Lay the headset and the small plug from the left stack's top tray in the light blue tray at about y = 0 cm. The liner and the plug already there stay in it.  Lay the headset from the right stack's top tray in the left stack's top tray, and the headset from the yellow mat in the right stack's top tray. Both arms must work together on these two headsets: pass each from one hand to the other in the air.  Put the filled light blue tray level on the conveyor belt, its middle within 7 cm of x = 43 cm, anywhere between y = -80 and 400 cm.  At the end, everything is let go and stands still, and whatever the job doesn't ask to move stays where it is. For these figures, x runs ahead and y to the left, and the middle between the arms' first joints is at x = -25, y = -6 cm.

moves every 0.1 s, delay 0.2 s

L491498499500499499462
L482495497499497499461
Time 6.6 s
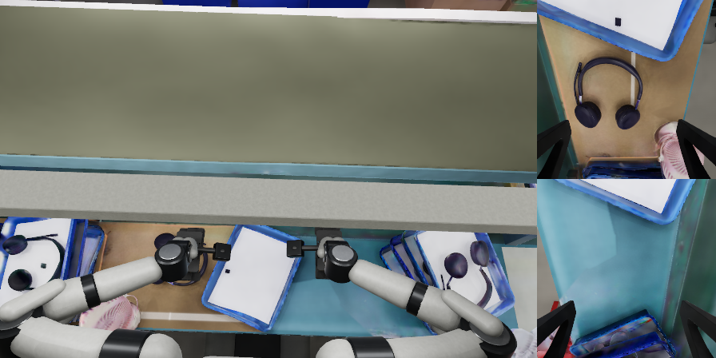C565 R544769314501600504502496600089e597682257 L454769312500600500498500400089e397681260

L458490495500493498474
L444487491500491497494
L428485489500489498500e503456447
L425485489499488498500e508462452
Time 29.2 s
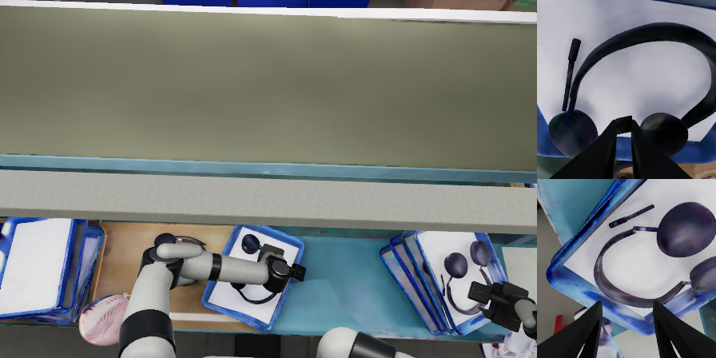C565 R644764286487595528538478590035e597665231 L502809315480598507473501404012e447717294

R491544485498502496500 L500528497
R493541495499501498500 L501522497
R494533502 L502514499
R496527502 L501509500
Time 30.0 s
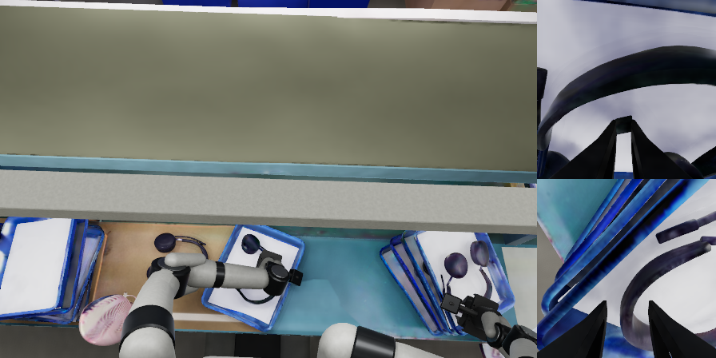C565 R640788282493596528540477589035e600673237 L501822314480598506473501404012e449724292

R502500498
R502500498
R502500498
R502500498
R502500498
R501500498
R501500499
hold
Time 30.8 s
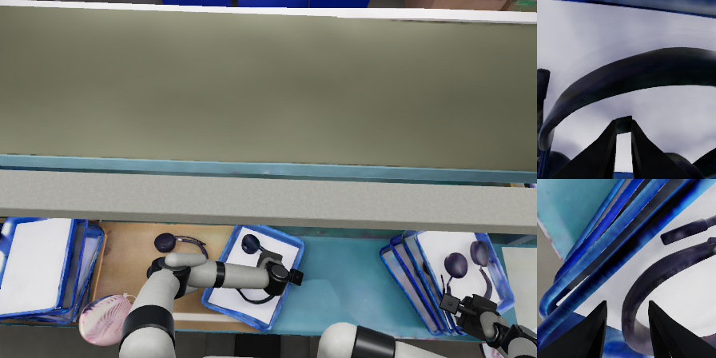C565 R640788282493596528540477589035e600674237 L501822314480598507473501404012e449724292

hold
R500500500500500500464 L500500500501500500518
R500500500500500500464 L500500500501500500518
R500500499500500500478 L500500499500500500515
R499500500500500500487
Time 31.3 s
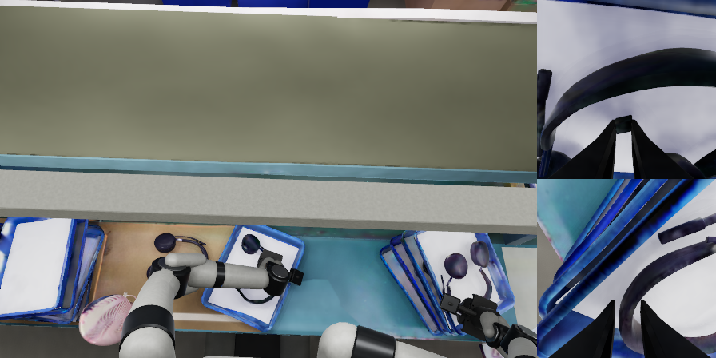C565 R640788282493596528540477589014e600674237 L501822314480598507473502404025e449724292

R499500500500500500487
R500500500500500500487
hold
L499490500
L499481500
R503492499 L499459501500500499500
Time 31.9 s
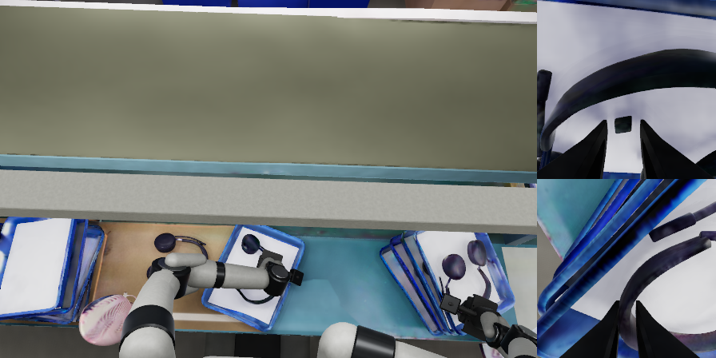C565 R640788282493596528540477589014e600674237 L502821314481598507472502404027e448722292

R506484498 L495444502500500499500
R507462497499500501490 L492446504501501488500
R507444501 L491457506502501478500
R489440515501501502490 L481477505502500474500
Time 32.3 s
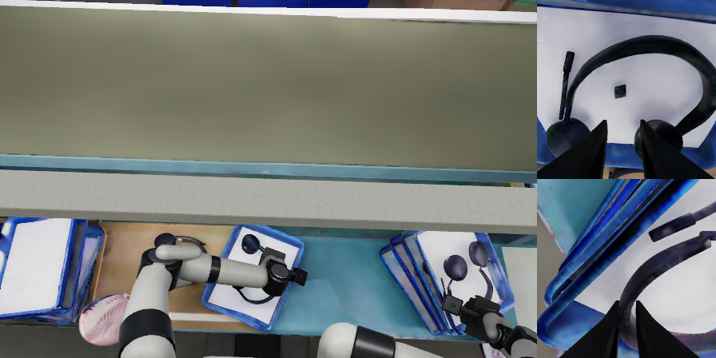C565 R641784280492597525539480590014e598670234 L505802313490599507470504405027e439715292

R470446525500502504490 L480491500500500474500
R454453529499501507490 L483495496499501473500
R453454530499501507490 L485493496500501473500
R456455527499503507490 L483490497500501473500
